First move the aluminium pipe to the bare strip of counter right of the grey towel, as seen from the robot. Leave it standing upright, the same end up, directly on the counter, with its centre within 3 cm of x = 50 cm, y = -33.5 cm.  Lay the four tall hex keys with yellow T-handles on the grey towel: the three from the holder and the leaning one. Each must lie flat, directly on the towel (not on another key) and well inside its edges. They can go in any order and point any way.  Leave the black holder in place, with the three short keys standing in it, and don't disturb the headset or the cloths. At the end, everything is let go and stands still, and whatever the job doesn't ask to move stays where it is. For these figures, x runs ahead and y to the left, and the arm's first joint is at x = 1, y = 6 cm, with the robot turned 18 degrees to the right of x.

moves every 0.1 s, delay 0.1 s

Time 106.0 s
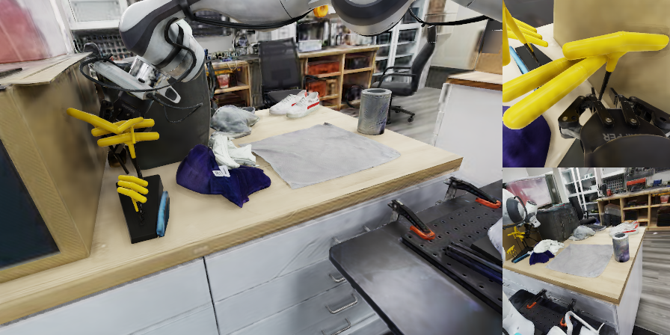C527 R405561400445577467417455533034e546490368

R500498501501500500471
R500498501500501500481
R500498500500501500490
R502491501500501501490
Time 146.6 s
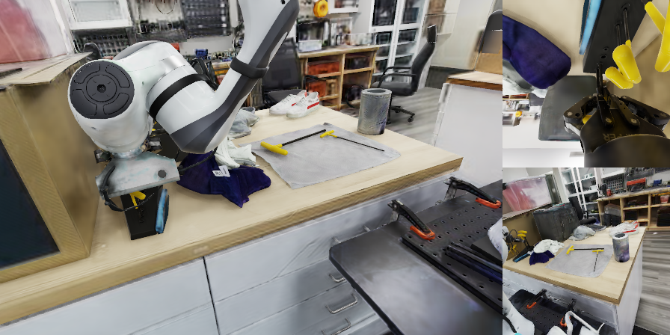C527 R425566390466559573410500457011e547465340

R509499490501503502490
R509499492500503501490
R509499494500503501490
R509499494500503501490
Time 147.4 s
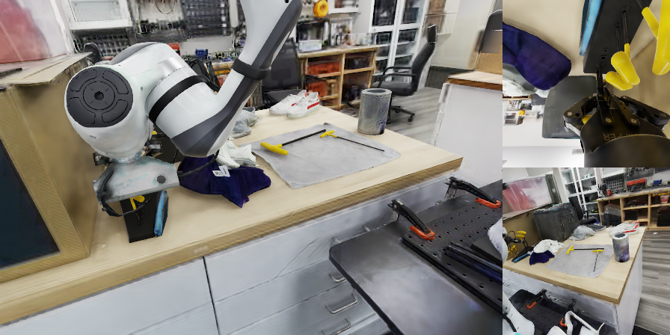C527 R426566388466558574409499459011e547464338

R503499501
R501499502
R500499503
R500499503
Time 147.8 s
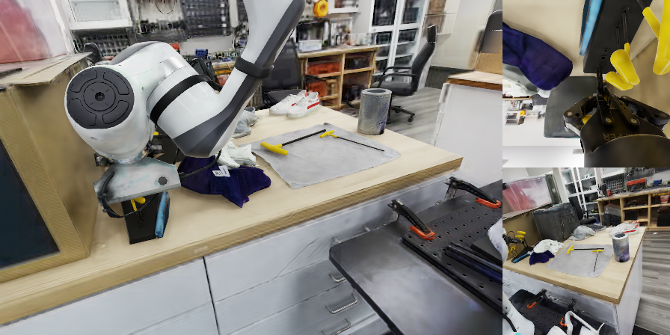C527 R427566387466558574409499459011e547463338

R500499503
R500499503
R500499503
R500499502
R500499502
R500499502
R499499502
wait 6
R499493499
R500487499
R500477499
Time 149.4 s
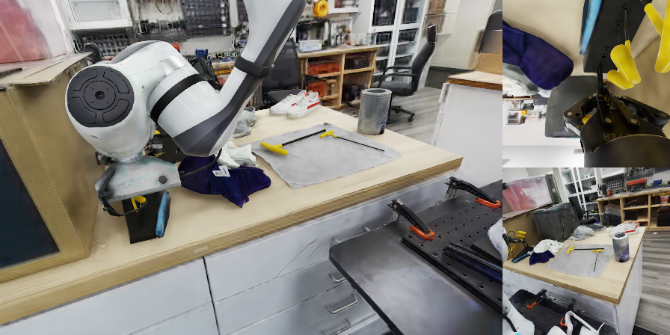C527 R427565388467558575408499460011e547463338

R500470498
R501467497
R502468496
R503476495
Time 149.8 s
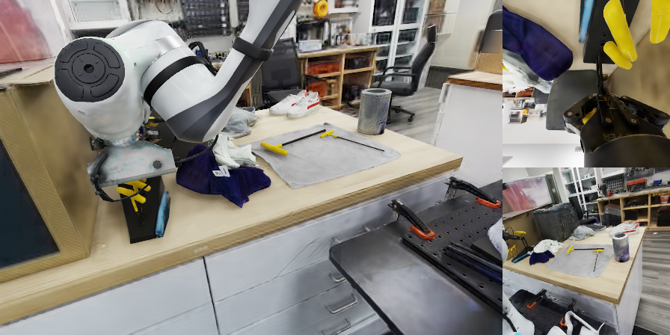C527 R426556389467557575408498461011e550460338

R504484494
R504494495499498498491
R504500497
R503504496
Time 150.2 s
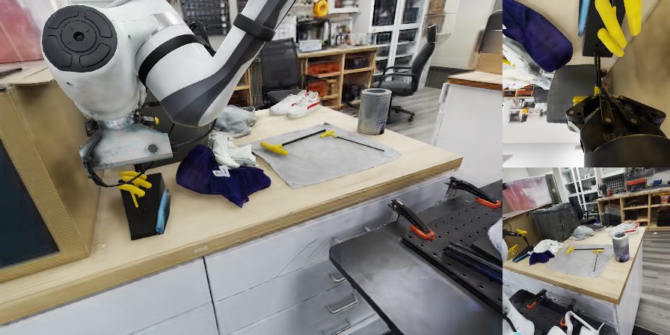C527 R426550388466557575408497461000e552456338

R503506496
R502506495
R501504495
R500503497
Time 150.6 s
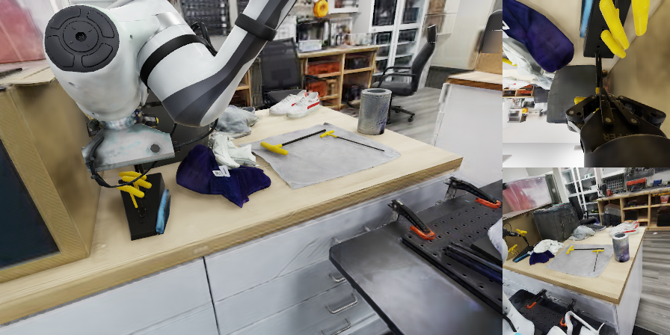C527 R427550388467557575408498460000e552456338

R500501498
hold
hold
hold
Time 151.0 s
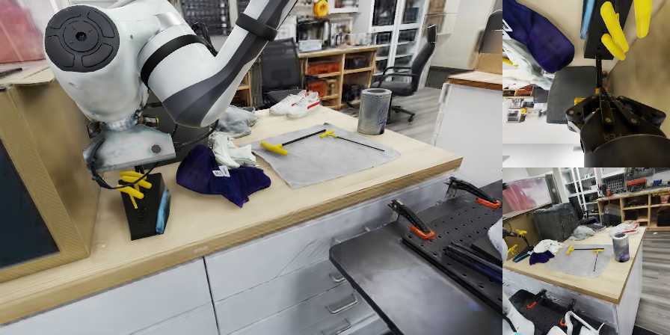C527 R427551388467558575408499460000e552456338

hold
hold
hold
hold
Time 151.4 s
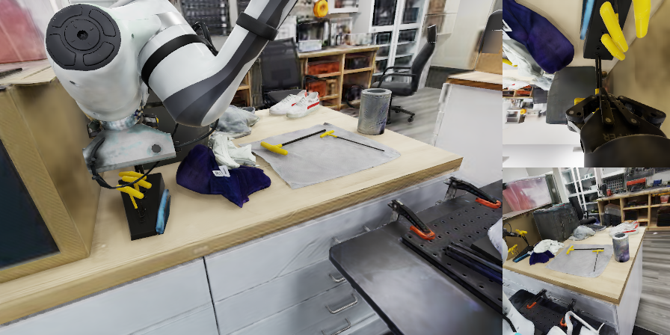C527 R427551387466558574409499459000e553456338

R498500499
R497500497
R496500496
R496500495
R495500496
R495499497
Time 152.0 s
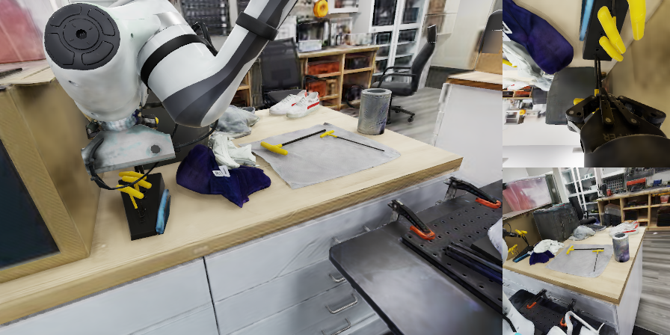C527 R427551387466558574409499459000e553456338

R495499498
R495499499
R495499499
R495499500
R495499500
R496499500
R497501500
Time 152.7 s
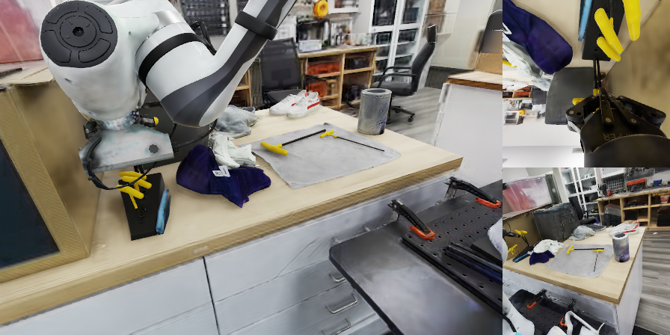C527 R427551386466559573409498459000e553456338

R498502501
R499502501
R499502502
hold
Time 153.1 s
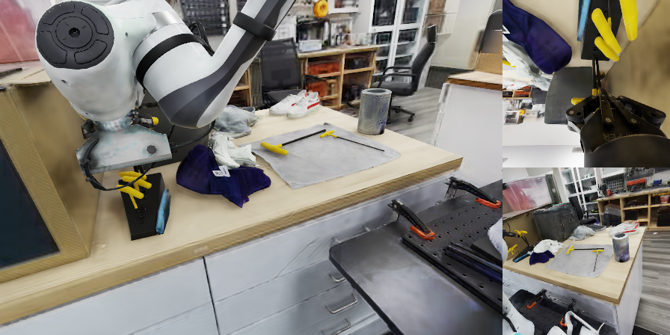C527 R426551385466558574409498459000e552456338

hold
hold
hold
hold
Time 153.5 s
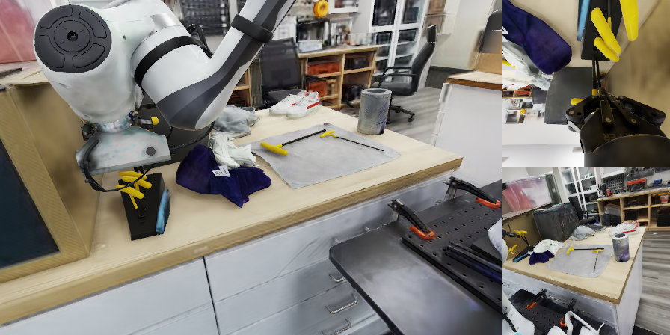C527 R425551386466558574409499459000e552457337

R501499500501500500518
R501499500501500500518
R501499500500500500516
R501499500500500500506
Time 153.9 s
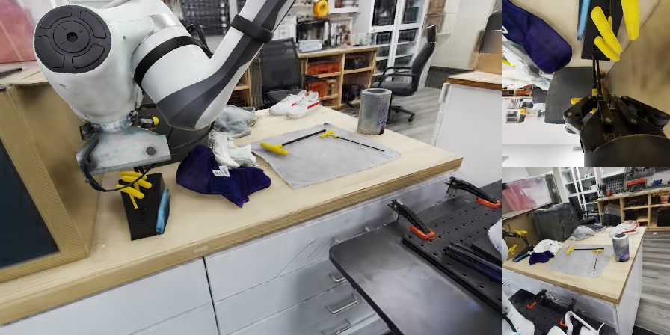C527 R426551386466558574409499459012e552457337

hold
hold
hold
hold
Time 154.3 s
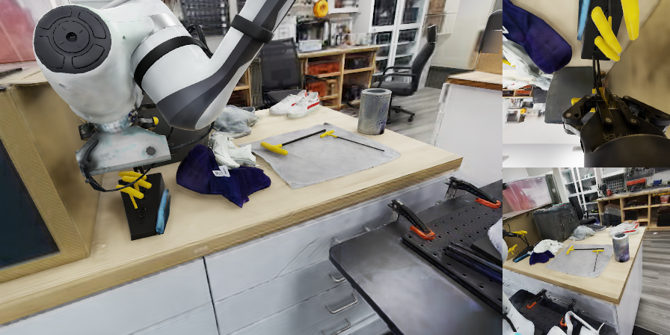C527 R426551386466558574409499459018e552457337

R500501502501500501500
R498502505502500502500
R497503507504500502500
R495505508505500503500
R494506508505500504500
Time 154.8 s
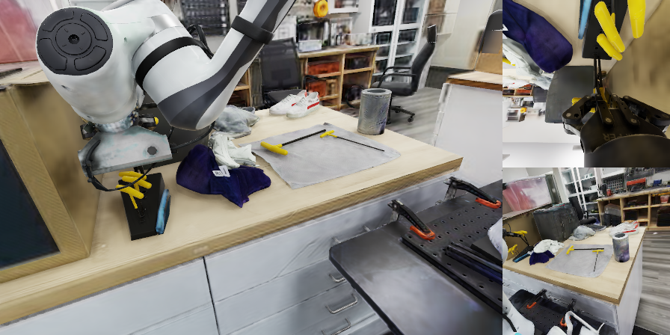C527 R426551387467557575409500459018e551457337

R493506507505500504500
R493504505504500504500
R493502503503500504500
R494500501502500504500
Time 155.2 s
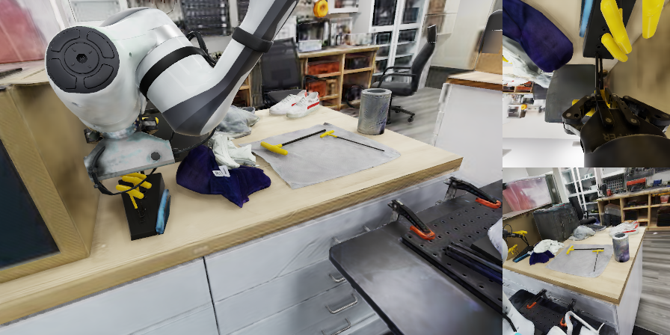C527 R426553389466554577409501459018e550459337

R495499501501500503500
R495499501501500503500
R495500501501500503500
R496500501
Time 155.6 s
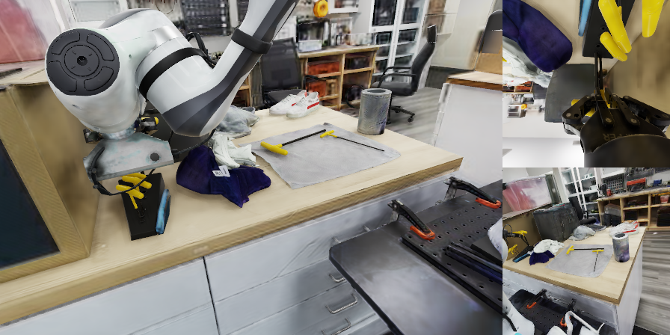C527 R425552389466553577409500459018e550459337

R497501500
hold
hold
hold
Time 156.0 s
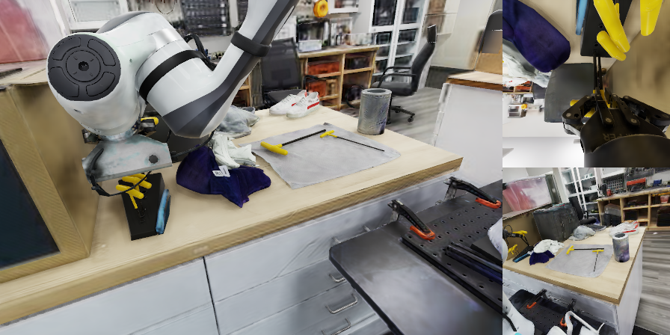C527 R424553389465552578409498459018e550460337

hold
hold
R501500500500500500482
R501500500500500500482
R501500500500500500484
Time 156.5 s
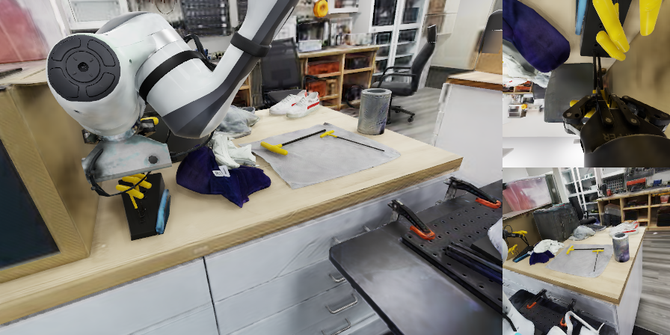C527 R424553389464552578409498459014e550460337

R501500500500500500488
R503495497500500500488
R506491494500500500488
R509486490
R513480488
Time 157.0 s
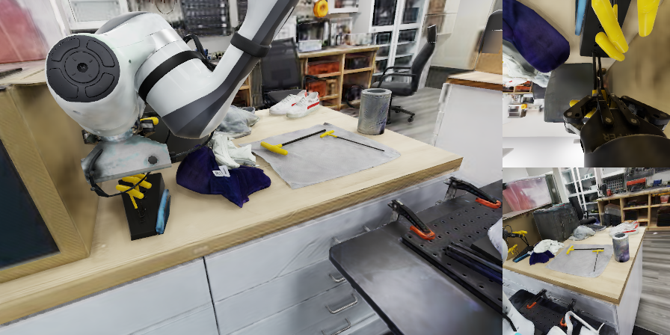C527 R424553389464552578409498459012e550460336

R514479489
R516481491
R515487494
R514492496
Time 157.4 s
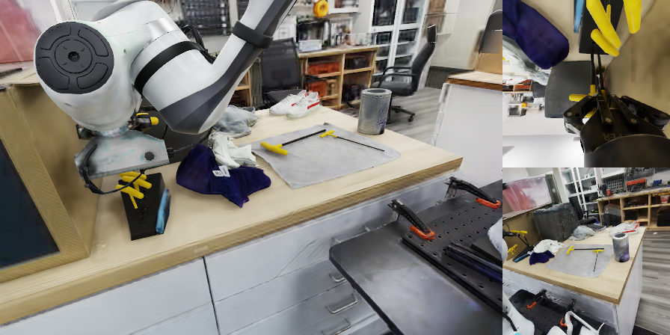C527 R424548386464551578409498459012e551458335

R513494497
R512495497
R511495497
R510495497
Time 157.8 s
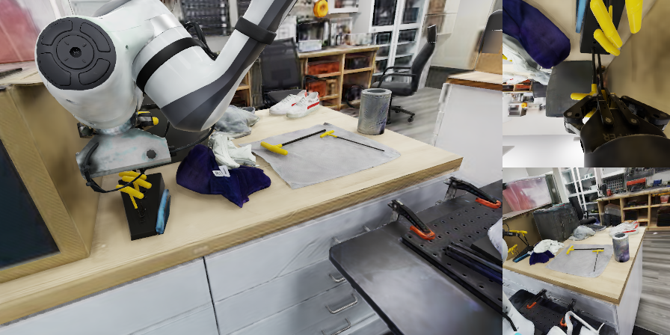C527 R425548386464551578409498459012e552456335

R507496498
R505498498
R502500499
R500502500
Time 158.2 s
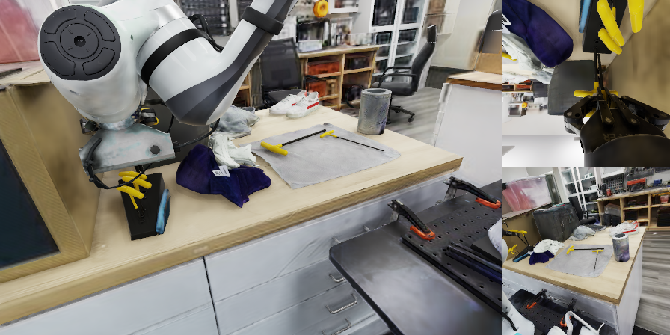C527 R428546385464551578409498459012e554454335

R499503501
R498502501
R498502502
R498501502
R498501502
R498501501
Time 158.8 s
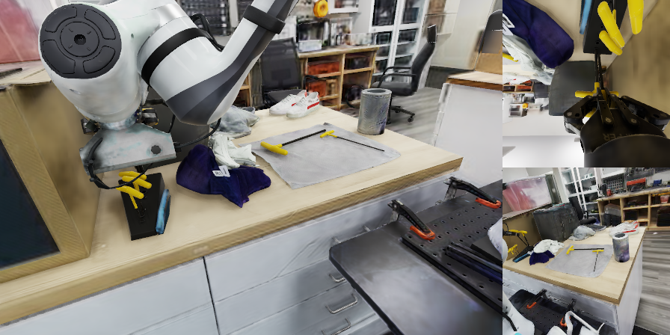C527 R428546385465552578409498460012e554454335

R497501500
R497501500
R497501500
R497501500
R497501500
R504498500501500501490
R510495500502500501490
R527490502500503502490
R543484503498506503490
R565476507492513502490
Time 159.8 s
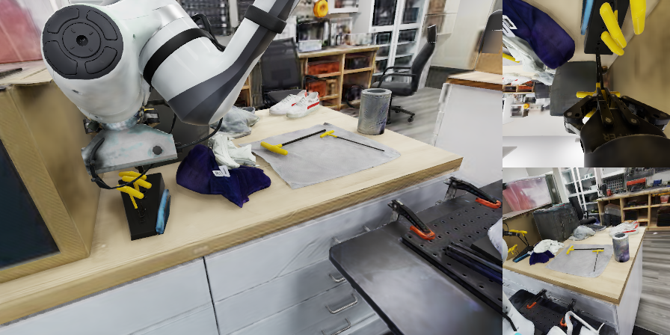C527 R430547386466552578408498461012e555452335

R582470510485518500490
R594468513479522499490
R599469514477523498490
R603474515475522498490
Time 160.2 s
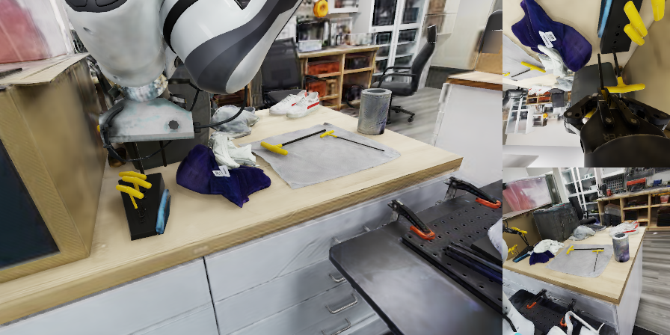C527 R448541390480564575402492481012e566443336

R603480515474521499490
R603489517473520501490
R601494519472519503490
R598502521471517506490
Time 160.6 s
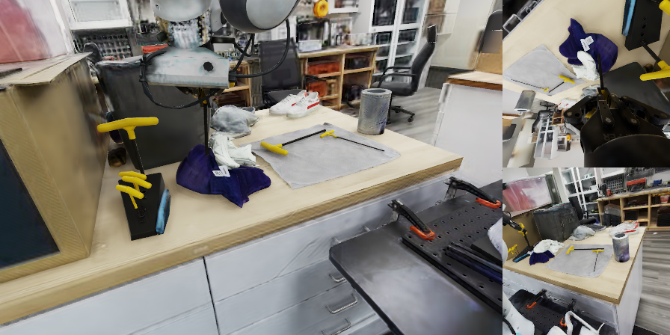C527 R472536395496580560401491506012e581433339

R594507523471516509490
R590513526472515512490
R587517526473514514490
R583523527474513516490
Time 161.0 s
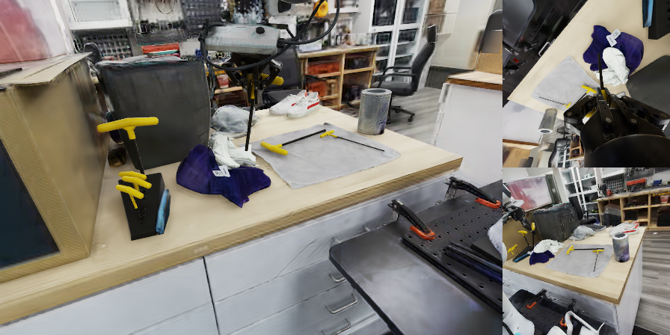C527 R498538404502595533405492529012e598427340

R580526527475512517490
R577528529476512517490
R574528530476512517490
R572528531477512517490
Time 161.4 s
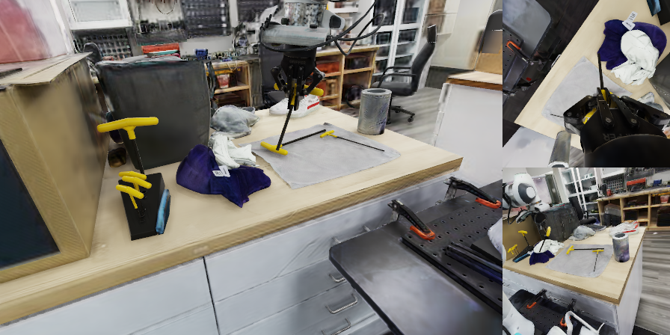C527 R526547416488599501413489547012e607426343

R571529533477512517490
R570532534476512515490
R569533536475512514490
R563540538476511513490
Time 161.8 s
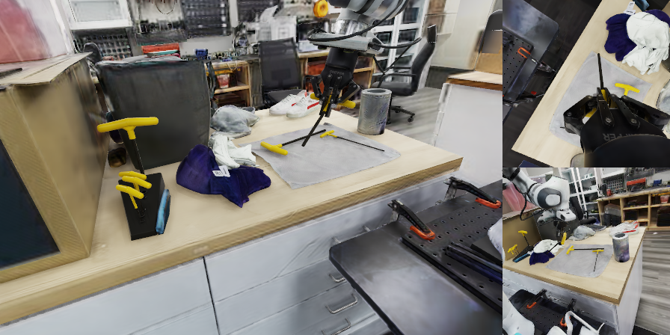C527 R548556425469593479422488562012e607427350

R558547540478511511490
R545557534483508508490
R534564528486505505490
R520562518491503502490
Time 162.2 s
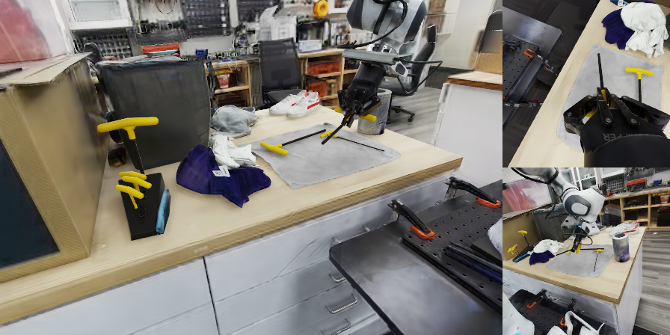C527 R564565433454582466431491571012e599434365

R510556512494501500490
R504542508496500500490
R502528506
R503516506
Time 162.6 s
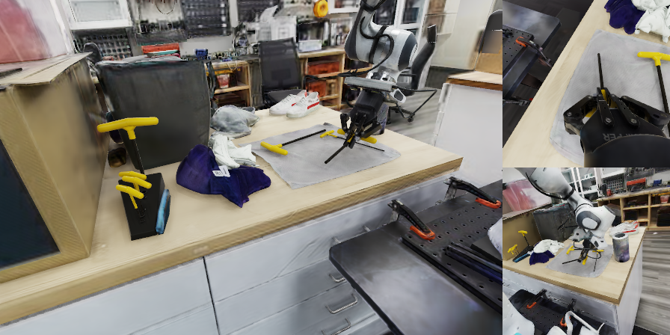C527 R568585436452578460432495573012e590447380

R505509506
R506503505
R506500504
R506499504
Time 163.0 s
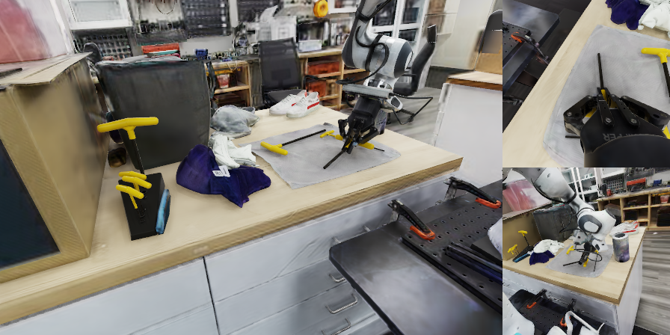C527 R568589437452578459431496572012e588450383

R506499503
R506500503
R506500503
R506500502
R504499501
R503499501
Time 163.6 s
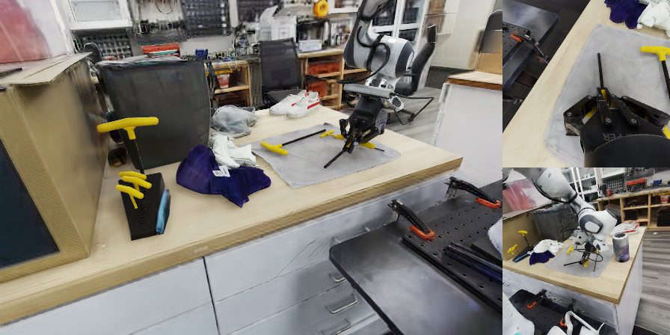C527 R569589438452578460432495573012e589450384

R501499500
hold
hold
R500499499500501499533
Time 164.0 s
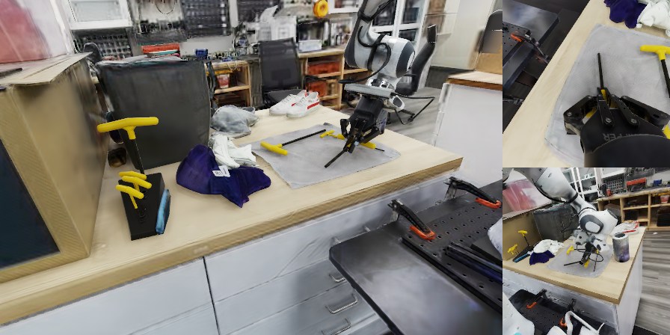C527 R569589438451578460432495573012e589450384

R500499499500501499533
R500499499500501499532
R500499499500501499523
R501492500500501499513
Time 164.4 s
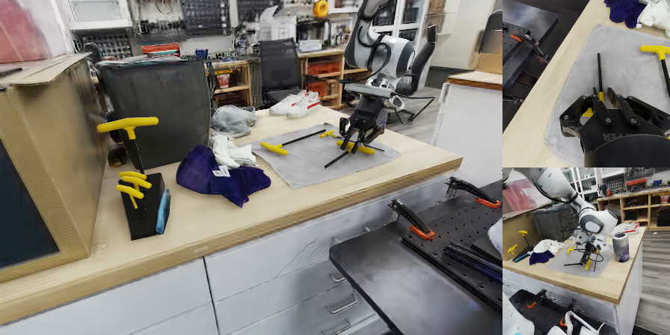C527 R570589438451578460432495573037e589450384

R502484501
R503466502
R504450502
R490436493506495496500
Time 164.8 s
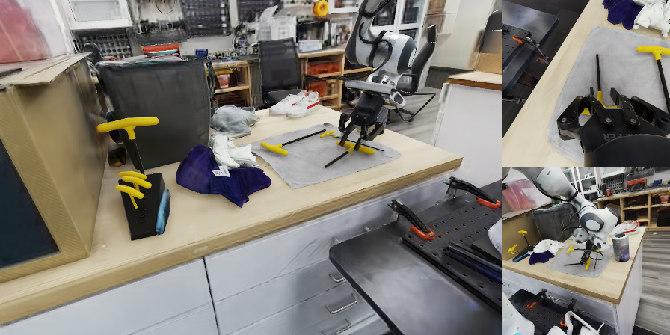C527 R570586439451578460433496574046e589449383

R474429484512491494500
R452435468519487491500
R437444457525484489500
R431454449528483489500
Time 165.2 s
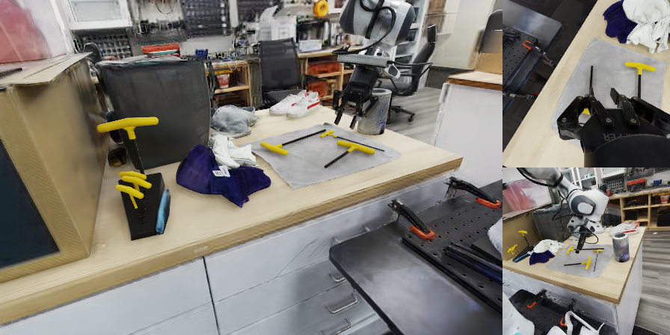C527 R565569440458583464427493569045e593439371

R429459447529482490500
R431462448530482492500
R433464451530482493500
R432467453530482494500
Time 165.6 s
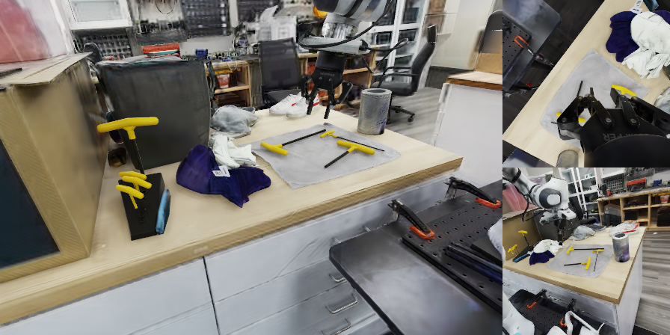C527 R538555425478596485413488548045e603428350

R431469455530482494500
R429473456530482495500
R426476457529482496500
R424480458528482497500
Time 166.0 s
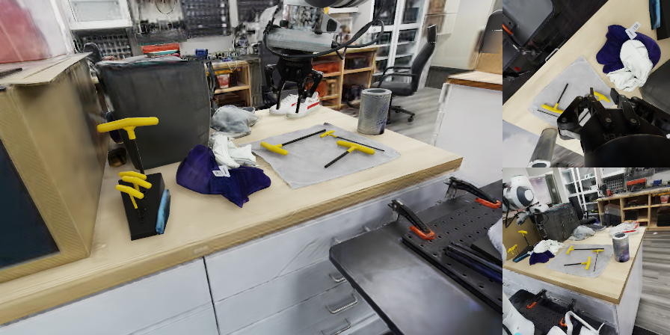C527 R519547414487599508406485529045e607426342

R421482460527482497500
R417486462527482497500
R413491462527483497500
R412497461526483496500
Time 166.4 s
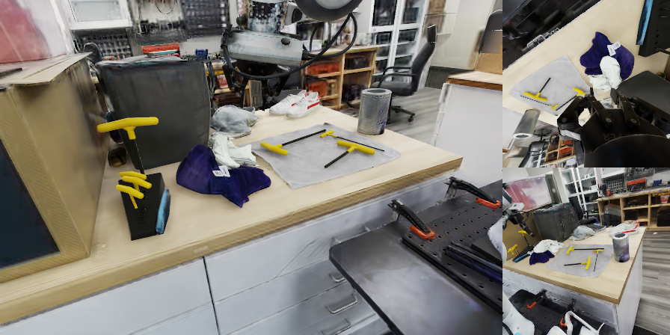C527 R495540399487592537401484505045e601426339

R410500461526483497500
R408503460525483497500
R407505460525483498500
R405509459524483499500
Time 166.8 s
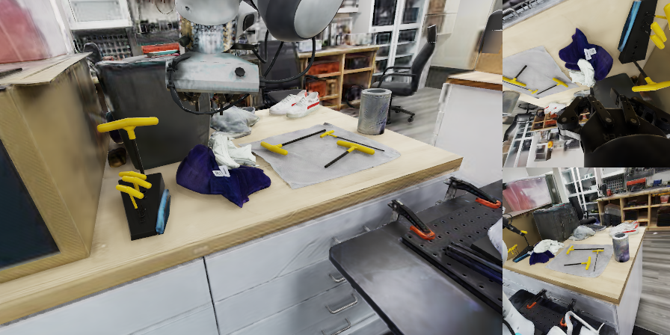C527 R474538389483581556402488487045e588430338

R405512459524483500500
R409522472521485500500
R414530486518487500500
R429537508513490499500
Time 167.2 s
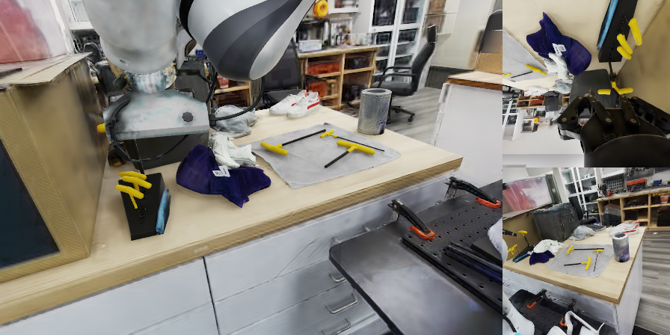C527 R447541377472564572405494469045e569440336

R442541524508493499500
R456538530505495499500
R464533528502495500500
R469530522500495500500
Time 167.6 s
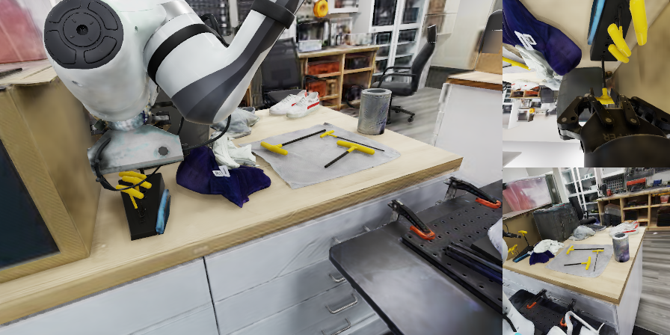C527 R434551386471557577406498466045e555453337

R472528519499494500500
R474527516499494500500
R475526515499494499500
R478523509499494499500
